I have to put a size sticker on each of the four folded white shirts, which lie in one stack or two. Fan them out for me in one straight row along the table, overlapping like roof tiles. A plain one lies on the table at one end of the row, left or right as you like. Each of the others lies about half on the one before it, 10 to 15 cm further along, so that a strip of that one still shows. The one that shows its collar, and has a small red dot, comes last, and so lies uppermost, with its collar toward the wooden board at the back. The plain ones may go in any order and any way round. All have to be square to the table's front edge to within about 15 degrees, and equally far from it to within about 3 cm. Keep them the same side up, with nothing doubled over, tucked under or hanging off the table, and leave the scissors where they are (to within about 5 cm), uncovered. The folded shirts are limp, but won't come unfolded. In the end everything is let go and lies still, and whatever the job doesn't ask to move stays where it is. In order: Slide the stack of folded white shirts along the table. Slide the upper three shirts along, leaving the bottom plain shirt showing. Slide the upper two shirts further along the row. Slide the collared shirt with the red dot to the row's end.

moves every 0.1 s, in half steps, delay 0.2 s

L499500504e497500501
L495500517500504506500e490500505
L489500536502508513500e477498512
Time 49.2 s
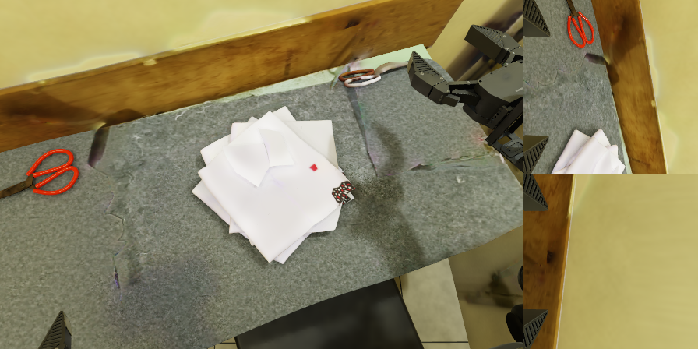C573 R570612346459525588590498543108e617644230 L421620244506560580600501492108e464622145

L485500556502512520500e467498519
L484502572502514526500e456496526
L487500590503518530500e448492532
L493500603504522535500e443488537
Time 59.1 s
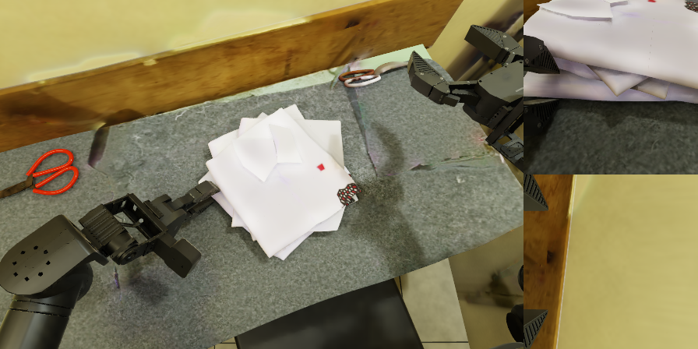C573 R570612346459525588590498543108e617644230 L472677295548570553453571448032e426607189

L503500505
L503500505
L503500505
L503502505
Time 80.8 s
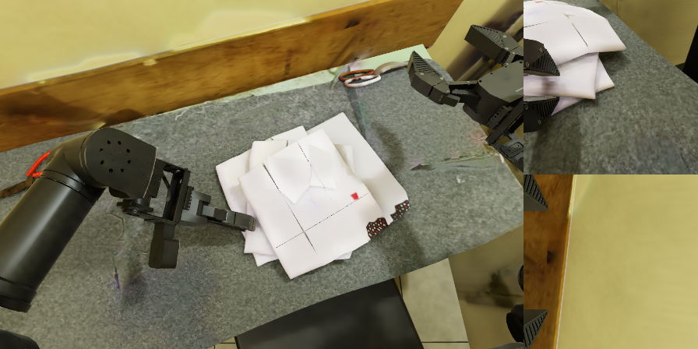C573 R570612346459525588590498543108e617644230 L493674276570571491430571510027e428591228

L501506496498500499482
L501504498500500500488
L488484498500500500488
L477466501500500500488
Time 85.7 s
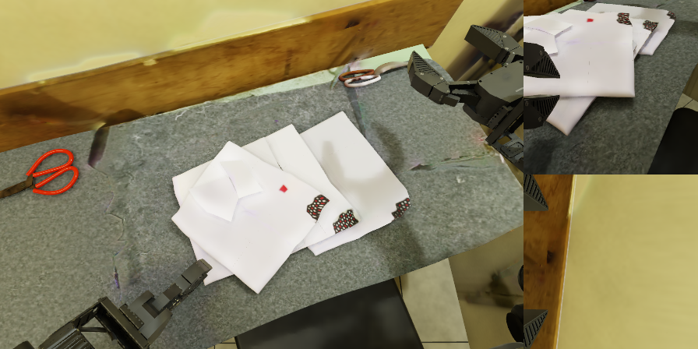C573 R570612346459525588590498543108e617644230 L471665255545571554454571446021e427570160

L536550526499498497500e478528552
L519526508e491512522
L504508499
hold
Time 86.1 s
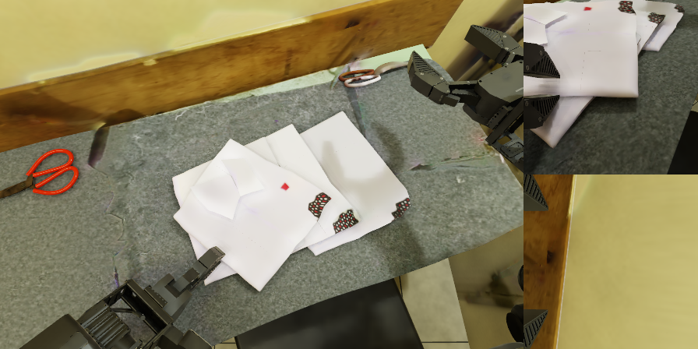C573 R570612346459525588590498543108e617644230 L477674261545570555456571445021e423574167

hold
hold
hold
hold
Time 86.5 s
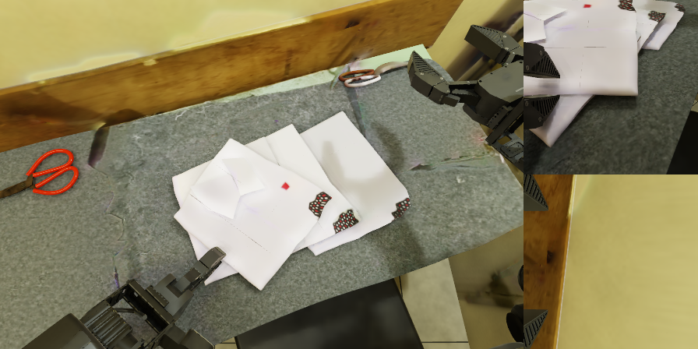C573 R570612346459525588590498543108e617644230 L477674261545571555456571445021e423574167

hold
hold
hold
hold
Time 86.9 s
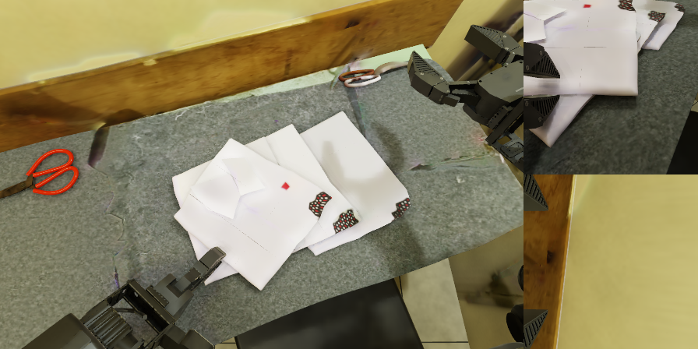C573 R570612346459525588590498543108e617644230 L477674261545571555456571445021e423574167

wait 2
L500504500500500500479
L500506500500500500479
L500504500500500500487
L498504499499500502492
L490484491499500502492
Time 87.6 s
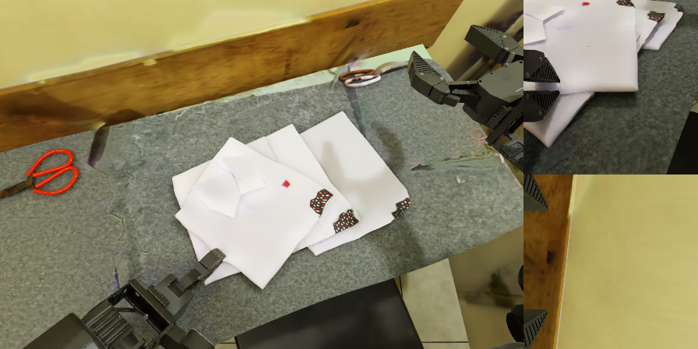C573 R570612346459525588590498543108e617644230 L477674261545570555456571446009e423574167

L483464480499500502492
L485472487
L493486502
L496494505
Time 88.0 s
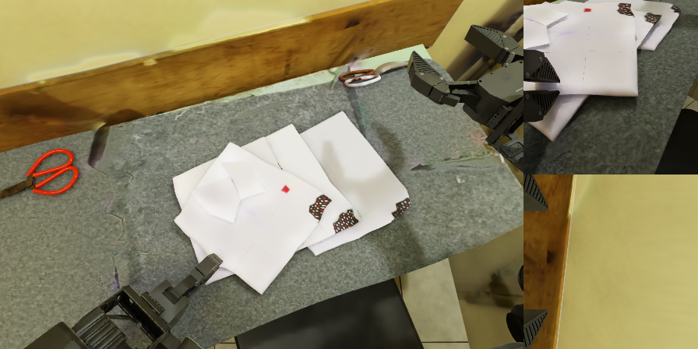C573 R570612346459525588590498543108e617644230 L476671258545571554455570445009e424572164

L496496505
L496496505
L496496505
L497496503
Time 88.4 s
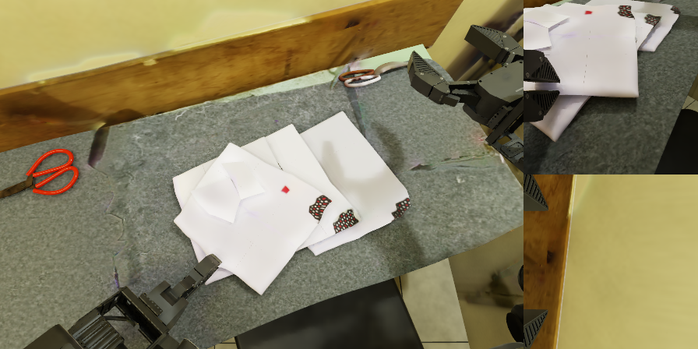C573 R570612346459525588590498543108e617644230 L476670258545571554455570445009e425571163

hold
hold
hold
hold
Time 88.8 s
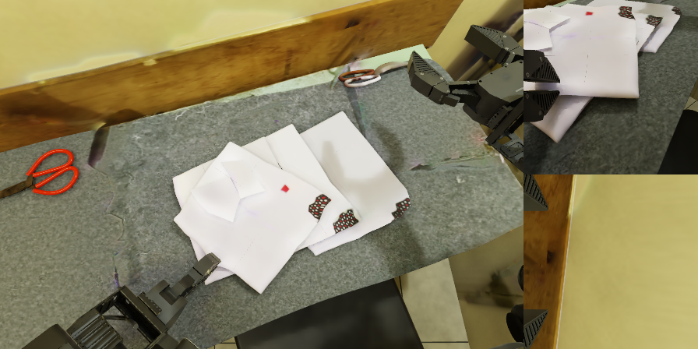C573 R570612346459525588590498543108e617644230 L475670258545571555455571445009e424571163

L488502498500504500492
L478502497500508500492
L469504499500510500492
L467502498500510500492
L475502501500506500492
L475504501502508501492
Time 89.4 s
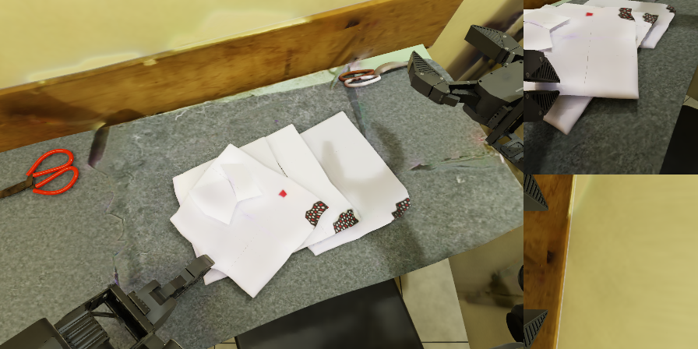C573 R570612346459525588590498543108e617644230 L471670257549571551452571448009e424572165

L473506500502510501492
L468506501499510502492
L468506501499510502492
L468506503500510500492
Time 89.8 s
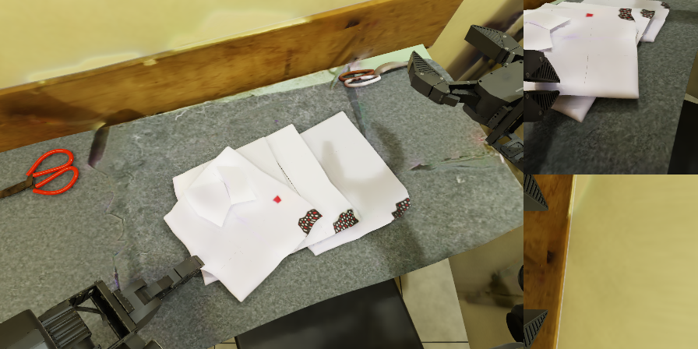C573 R570612346459525588590498543108e617644230 L466671257552571548449571452009e423573167

L468506503500510500492
L470504501501510503492
L470504503501508503492
L470506503500510500492
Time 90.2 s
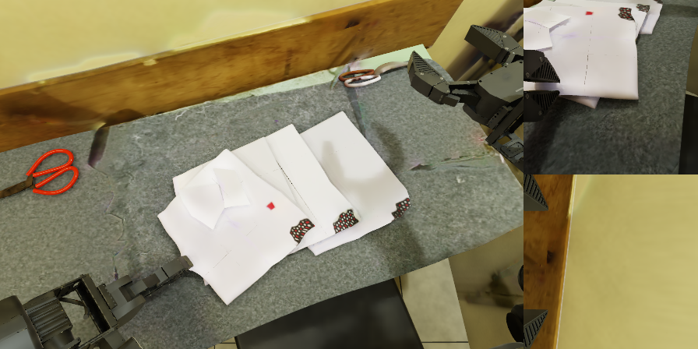C573 R570612346459525588590498543108e617644230 L460672257555571544445571456009e421575171

L469506505500510500492
L469506505500510500492
L469506505500510500492
L467506504500510500492
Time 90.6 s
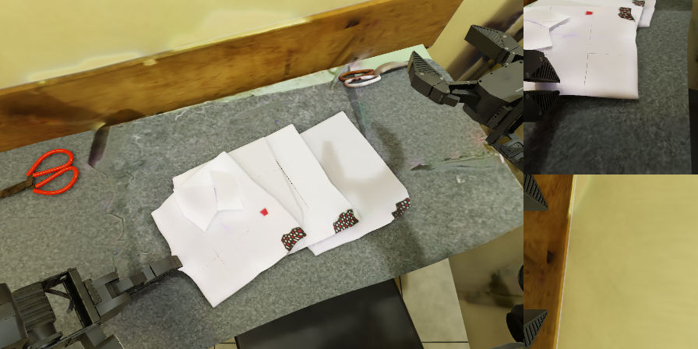C573 R570612346459525588590498543108e617644230 L454673257559570540442571460009e420577176

L467506506499510502492
L477504506
L481502507502506501492
L475504505500508500492
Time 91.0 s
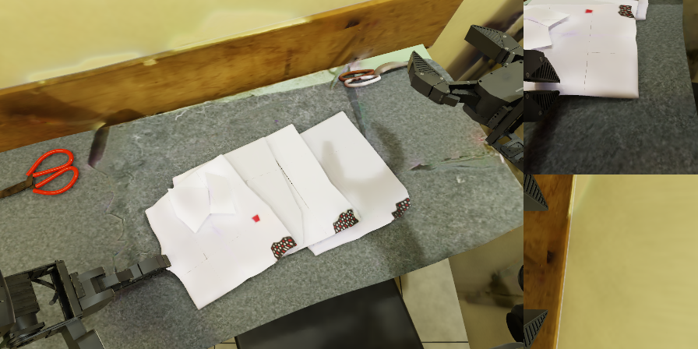C573 R570612346459525588590498543108e617644230 L449673258561571536439571464009e419579182

L470506508500510500492
L470506509500510500492
L472504508500508500492
L474504509500508500492
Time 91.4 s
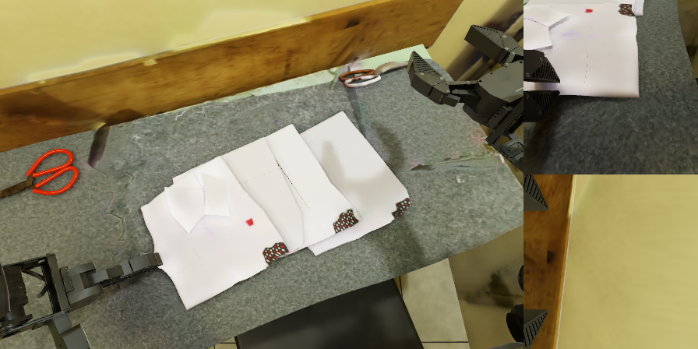C573 R570612346459525588590498543108e617644230 L444675258563571531437571468009e419580187

L475504507500508500492
L486502506
L487502507500504500492
L486504506500506500492
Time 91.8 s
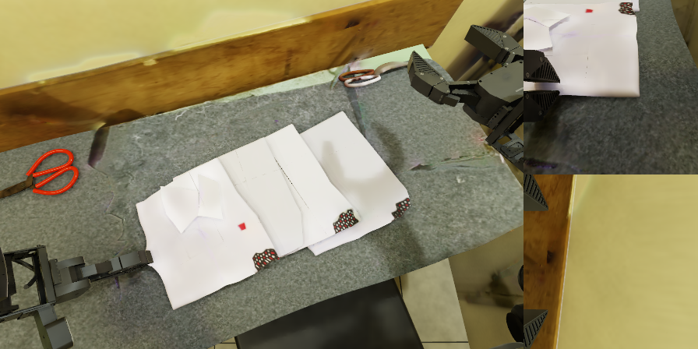C573 R570612346459525588590498543108e617644230 L440675260565570528435571472009e418582192

L485504508500506500492
L484504505499504502492
L486504504499504502492
L489502503500504500492
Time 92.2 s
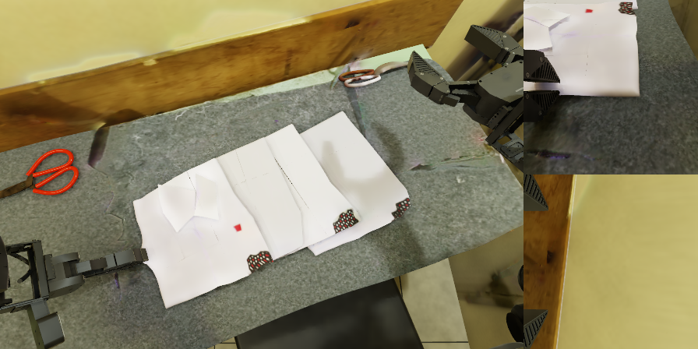C573 R570612346459525588590498543108e617644230 L437676261566571526434571474009e418583196

L491502503500504500492
L491504503
L491504501500504500492
L492504500
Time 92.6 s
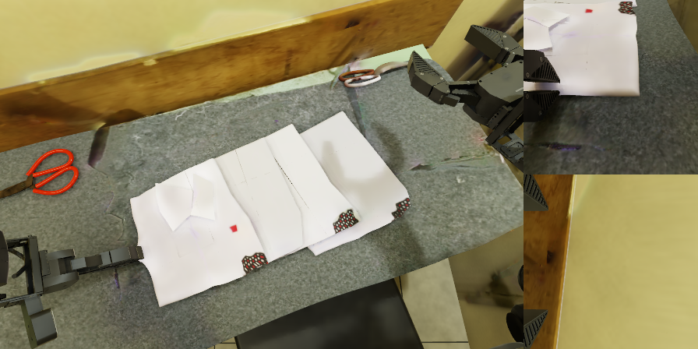C573 R570612346459525588590498543108e617644230 L435676262566571525433571476009e419583198

L494504500498504499492
L494504500
L491496503500504500492
L482488505500506500492
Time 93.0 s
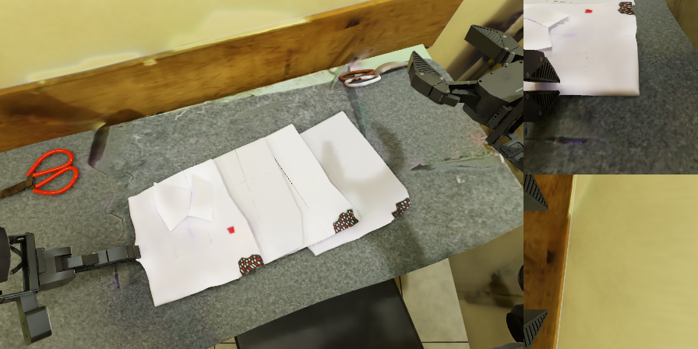C573 R570612346459525588590498543108e617644230 L433676262567570523433571478009e419584201

L488490505
L497498503
hold
hold
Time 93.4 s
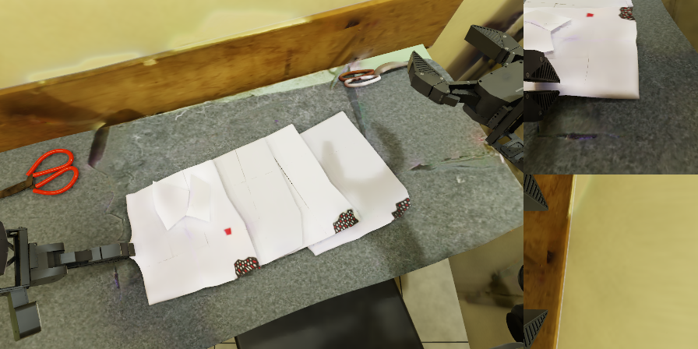C573 R570612346459525588590498543108e617644230 L431674263568570521433571480009e419584203

hold
R494502500e499500502
R474506502497496501500e498500512
R447512502494490505500e497500524
R424518503492486504500e495498536
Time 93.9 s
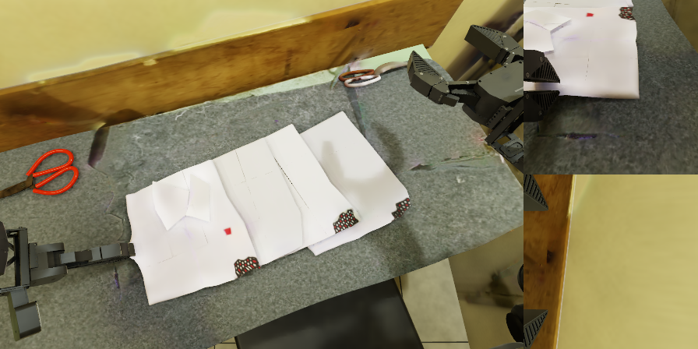C573 R568612346458525587590498543108e617644232 L431674263568570521433571480009e419584203

R403524501491482503500e493496544
R387528494488478505500e492494554
R376534487485476502500e492492560
R375540478484476497500e489488568
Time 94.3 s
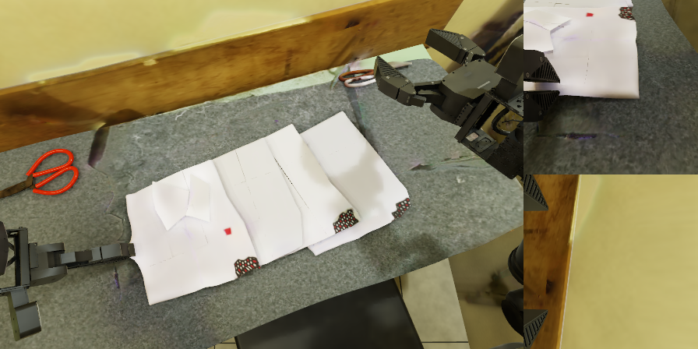C573 R549617346447529580584505554108e616643240 L431674263568570521433571480009e419584203

R375546470483474493500e488484572
R381554459480474490500e489480574
R397558455479476485500e489474574
R414564452481478479500e490472572
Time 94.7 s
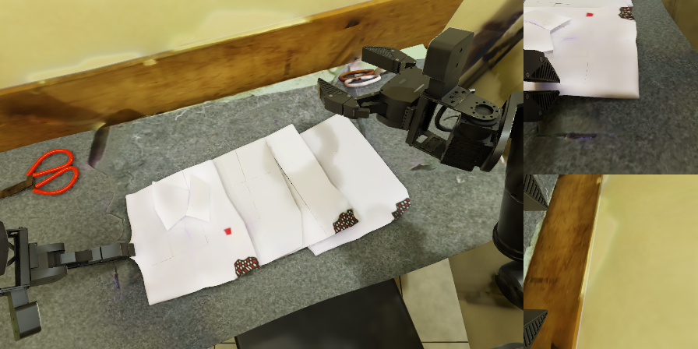C573 R524627339436541565574511566108e614640252 L431674263568570521433571480009e419584203

R433568454482480476500e491468568
R453570456483482474500e492466565
R475568465486486472500e496464561
R492564472486490471500e495464555
